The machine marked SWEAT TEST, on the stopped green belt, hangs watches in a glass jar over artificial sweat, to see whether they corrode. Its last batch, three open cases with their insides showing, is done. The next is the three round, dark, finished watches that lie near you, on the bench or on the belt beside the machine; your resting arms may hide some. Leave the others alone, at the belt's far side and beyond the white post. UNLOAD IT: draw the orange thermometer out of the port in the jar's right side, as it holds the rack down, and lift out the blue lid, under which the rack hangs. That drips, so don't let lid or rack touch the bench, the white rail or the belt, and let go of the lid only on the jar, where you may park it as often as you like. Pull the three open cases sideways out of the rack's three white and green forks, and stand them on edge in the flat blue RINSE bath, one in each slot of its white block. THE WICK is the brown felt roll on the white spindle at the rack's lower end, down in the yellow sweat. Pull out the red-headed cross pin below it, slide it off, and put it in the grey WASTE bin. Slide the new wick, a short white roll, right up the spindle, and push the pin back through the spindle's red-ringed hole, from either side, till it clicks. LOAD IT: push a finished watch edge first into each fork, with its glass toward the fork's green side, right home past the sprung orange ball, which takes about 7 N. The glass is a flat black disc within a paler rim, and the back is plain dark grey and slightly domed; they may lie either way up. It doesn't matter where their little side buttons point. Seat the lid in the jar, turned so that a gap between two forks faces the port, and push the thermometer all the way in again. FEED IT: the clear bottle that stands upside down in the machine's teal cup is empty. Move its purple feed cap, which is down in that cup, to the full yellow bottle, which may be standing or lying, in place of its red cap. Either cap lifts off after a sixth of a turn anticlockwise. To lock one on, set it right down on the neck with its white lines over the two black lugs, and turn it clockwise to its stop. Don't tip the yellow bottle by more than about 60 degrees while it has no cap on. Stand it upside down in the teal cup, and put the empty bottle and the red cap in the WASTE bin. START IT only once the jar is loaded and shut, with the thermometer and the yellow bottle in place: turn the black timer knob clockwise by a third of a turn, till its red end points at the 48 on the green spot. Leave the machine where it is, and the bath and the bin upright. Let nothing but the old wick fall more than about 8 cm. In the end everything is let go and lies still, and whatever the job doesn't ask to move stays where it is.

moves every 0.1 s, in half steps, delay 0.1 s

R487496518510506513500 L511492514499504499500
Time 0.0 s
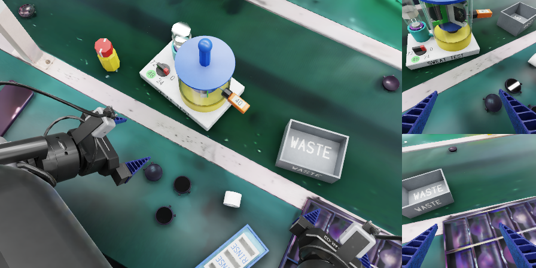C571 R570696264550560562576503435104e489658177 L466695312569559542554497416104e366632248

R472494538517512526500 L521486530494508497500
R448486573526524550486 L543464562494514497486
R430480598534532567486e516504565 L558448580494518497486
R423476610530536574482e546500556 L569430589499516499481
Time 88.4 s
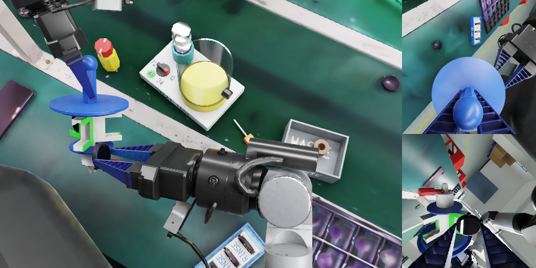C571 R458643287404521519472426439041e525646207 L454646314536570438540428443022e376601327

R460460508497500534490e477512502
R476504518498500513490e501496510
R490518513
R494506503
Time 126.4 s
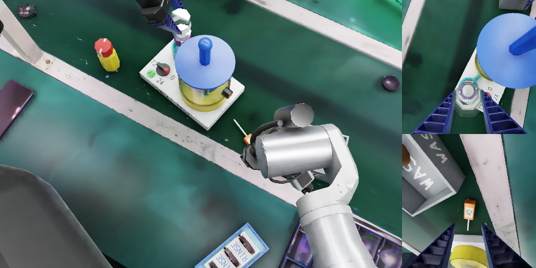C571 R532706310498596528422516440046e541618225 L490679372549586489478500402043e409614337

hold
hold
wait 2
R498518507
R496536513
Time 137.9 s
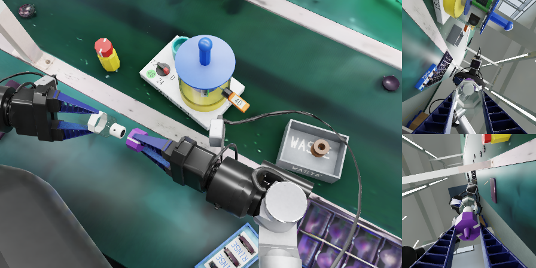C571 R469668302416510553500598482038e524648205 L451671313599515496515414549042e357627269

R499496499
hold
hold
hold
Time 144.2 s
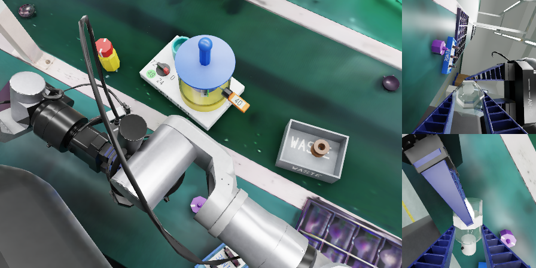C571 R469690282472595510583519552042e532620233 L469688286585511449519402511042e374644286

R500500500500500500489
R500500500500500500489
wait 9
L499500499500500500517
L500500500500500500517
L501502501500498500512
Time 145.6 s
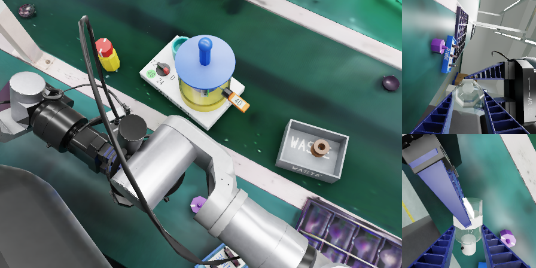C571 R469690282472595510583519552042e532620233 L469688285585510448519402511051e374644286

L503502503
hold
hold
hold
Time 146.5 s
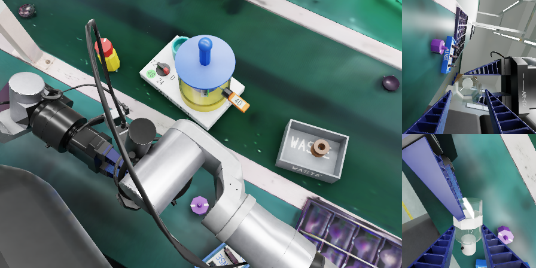C571 R473691280472596510583519552042e535619230 L468688286585510449518402512057e374644285

R604504530509516492490 L446498541504496504500
R627504545512522489490 L454508553511482520500
R629504550512522489490 L469516557518472536500
R632504550512522489490 L476514556526470539500
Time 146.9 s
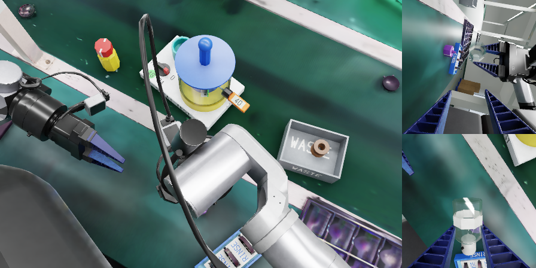C571 R494691286480596518590511543042e542617223 L460689295588521458528404509057e368638285

R632504550514524489490 L481512555532472539500
R632506548514524489490 L484512552535476539505
R632506548513522490490e506506480 L485510551538478539505
R634504549513522490490e502510487 L486508552540482536505
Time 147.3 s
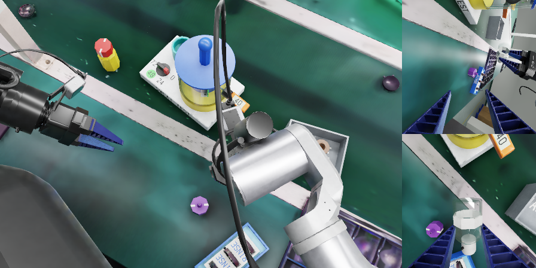C571 R521692296491595530596500530042e546615218 L455693308583554485554416497060e357625281

R634504549514524492490 L486506549540486533500e481450515
R628504546516522493490 L489508546540488533500e495492489
R624504542514522492490 L489510549543488533500
R590504530509516494490 L489510558548486532500
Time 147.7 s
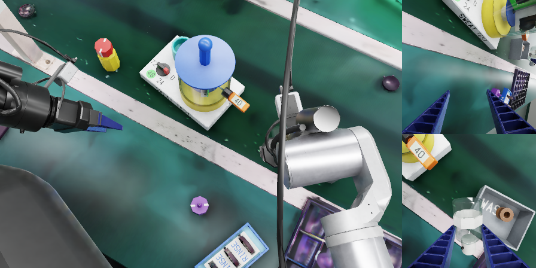C571 R547693306501592540599492514042e546616217 L451697318567574511574435483063e354618281

R556500521506510497490 L490506568550484532500e539582429
R524498513504504499490 L492506564548486529505
R508498506 L495506555546488525505
R499498504 L492512549543486522505
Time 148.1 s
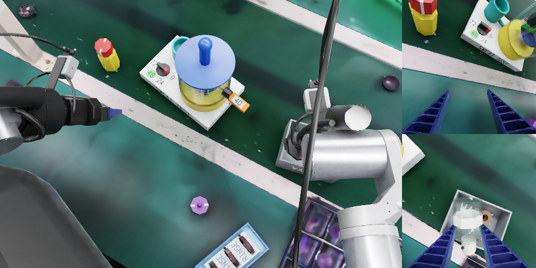C571 R557694309506590543599490508042e545616219 L448699332546577544589463473066e362632267

L493514548542486521500
L489516549541484519500
L489516549539482518500
L488518548539478515500e571536459
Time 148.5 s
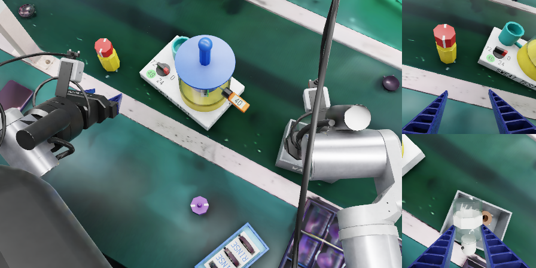C571 R557694310506590543599489508042e545616219 L445701343528564572596486475069e375643253

Re499504499 L497516525520488506500e528518498
Re499504499 L504512501e494504520
L494504525518490505500
Re500502497 L495502524520490506500e527516499
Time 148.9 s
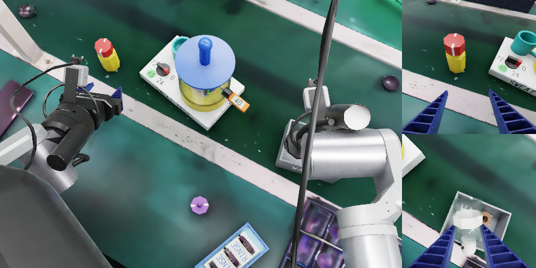C571 R557694310506590544599489508042e545616219 L443703349518553583598494483069e382647250

L495518524518484505500e535522508
Re500502497 L493504524515490505500e518514516
L497514523517486503500
L490506530520484503505
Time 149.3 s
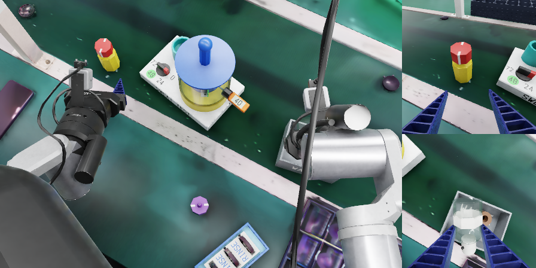C571 R557694310506590543599489508042e545616219 L442704354508541591600499492069e389651251

L497514520511488503505e516518534
L494504514506494503500e494508534
L504498504
hold
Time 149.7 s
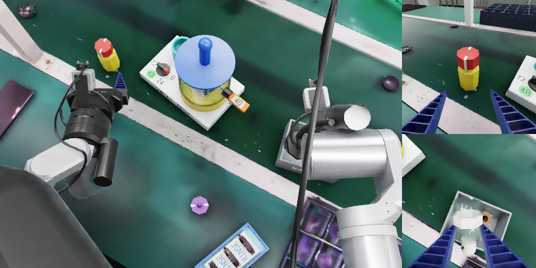C571 R557694310506590543599489508042e545616219 L441705358501535594600500499074e393654254

hold
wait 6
R506504497494490497490 L501508524501498499494
R509510494487478493490 L501514547501496499494
R516520493476464490490 L499520562500496500487e502514574
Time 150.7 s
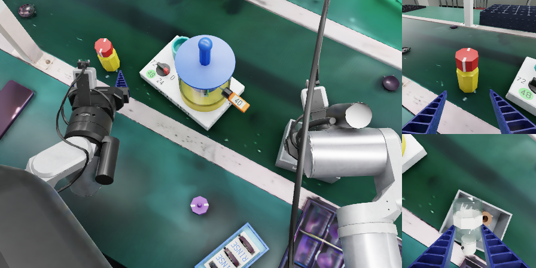C571 R557694309505591541598488515042e544616221 L441706360501534594600500499071e393654257

R520528489469452488490 L499524565500498500490e494510586
R519534493482472493490 L502520551500500500491
R516542496493494498490 L505516531
R507546496 L501508516500500500472
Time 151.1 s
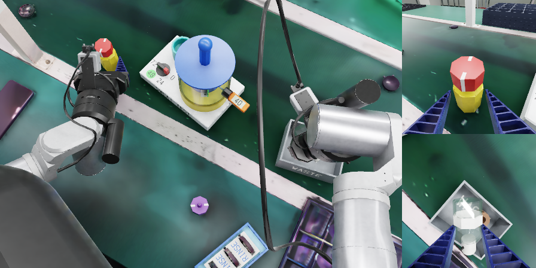C571 R560701309502596528590486541042e538614231 L441710371500534594600500501058e393656270

R503544497 L498502507500500500473e484494535
R504530496 L499502501500500500484e480492536
R501520496 L503500500500502500489
R504508499500502500514 L504502499500502500489
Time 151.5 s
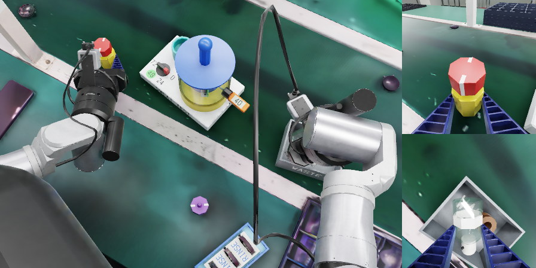C571 R560708308502596527590487541042e533617235 L440710373499534594600500501042e392656275

R500504500500502500509 L503502500500500500489
R501500501501500499505
hold
R504500496
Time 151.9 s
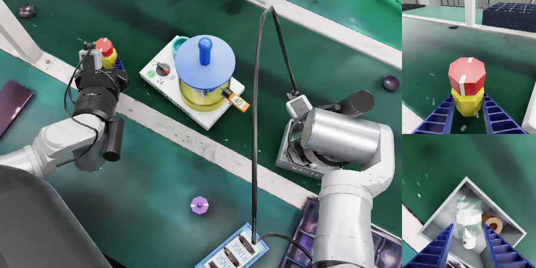C571 R560708308502596528590486541050e533617235 L441711373500533594600500500042e392656275

R503500497
hold
hold
hold
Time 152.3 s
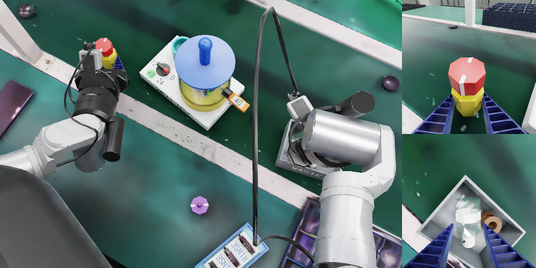C571 R560708308502596528590486541050e533617234 L441711373500533594600500500042e392656275

hold
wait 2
R497454500500504503500 L503458497499502501490
R493408501500506506500 L507416493
R463392516504520518500 L539398477503516509490
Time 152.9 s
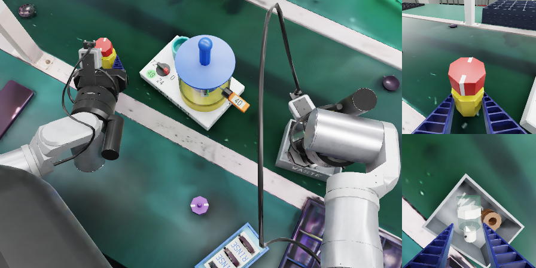C571 R560703307502596527591488538050e536615233 L441707372500535593600502500042e390655275

R427402526505536531500 L567414455502530520490e470486509
R416408525504544538500 L585428438502538526490e479488515
R416408525502546542500 L590430435502540526490
R415408527498546544506 L592432434504538524490
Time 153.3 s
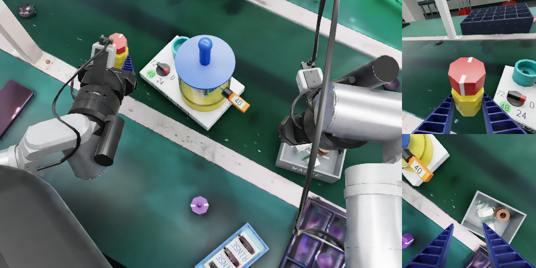C571 R546684311488595530599510511050e541609230 L454691362514536592596518479042e385653276

R415408524495546544506 L590428435507538524490
R412408524492546544506 L592428434509540524490
R413410523488544542500 L590428435511540523490
R410410525486542544500e481486527 L592430434512540521490
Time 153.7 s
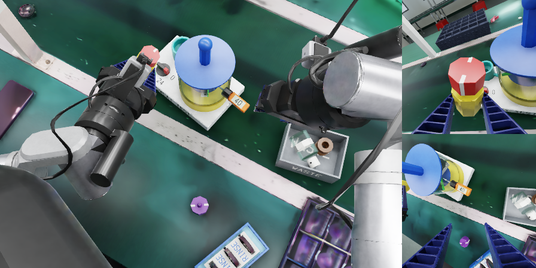C571 R529666315469589532588540475057e540605233 L472678348532537587580538454042e387653279

R412412524484542544500e481490524 L592428434514538520490
R420418521482538542500 L585434438512536519490e546516511
R426422518482534539500 L577436442512534516490e549516508
R449444513485524528500 L553452460510522510490
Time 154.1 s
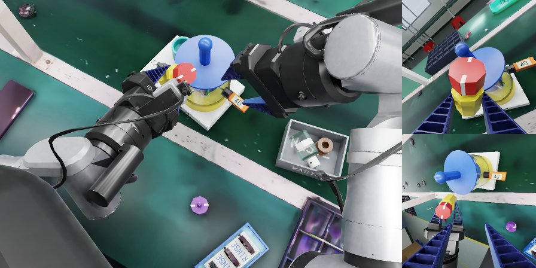C571 R512649319453582533561558445058e537602237 L489666335549537579557555439042e395656283

R466464508491512517500 L536466474507514504490
R484484504497506508500 L516482490504506501490
R493494501 L506488497
R499498501 L501492501
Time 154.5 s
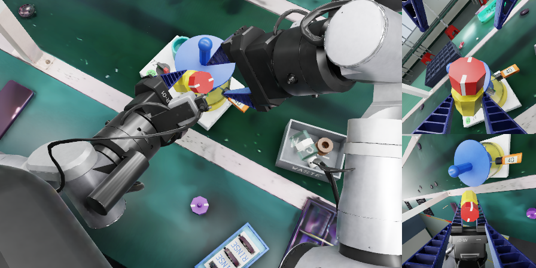C571 R506643320447578533549560437058e536600239 L495662330554536576549560437042e399657284

R499496501 L501492501
R499496501 L500492503
R499496501 L500494503
L500494503
L500496503
hold
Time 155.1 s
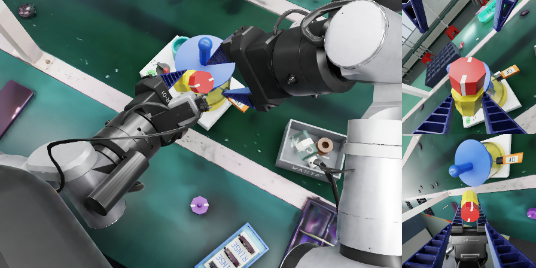C571 R506642321447578533549560437058e535601239 L496661330554536576549560437042e400657284

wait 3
R490514504499496499500
R483528508500494497500
R473542512500496497495
R471550514499498499495
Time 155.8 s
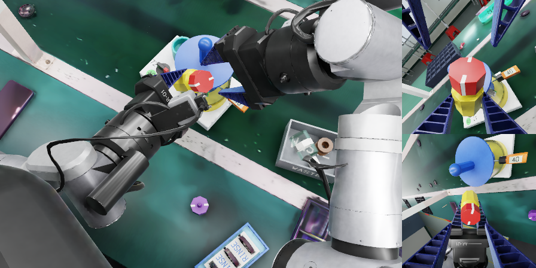C571 R503645322447578533551560439057e534601240 L496661331554535576549560437042e400657284

R474542508499498499494
R486528505
R494514503499500499474
R497508500499500499475
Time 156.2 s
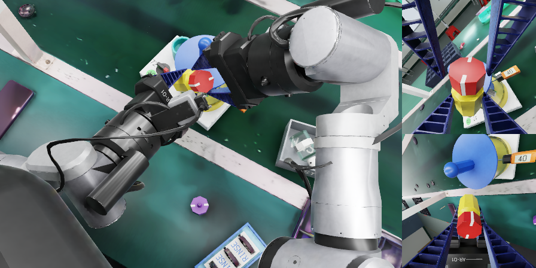C571 R499652324447578532552560439046e531604242 L496661331554535576549560437042e400657284

R501504499500500500486
R500502500500500500489
R501504499500500500489
R501504499500500500489
Re504492499
Re503492500
